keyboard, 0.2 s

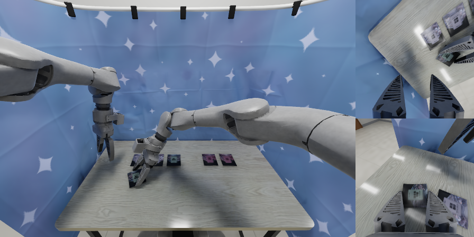R -207 580 424, -52 82 -24, -42 0 91, 85. L -364 483 478, -14 97 -20, 82 0 -57, 95. Base. Camera 597, 0 50 87, 100 0 0

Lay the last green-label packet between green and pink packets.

R> d1 w3 x5 L> z2
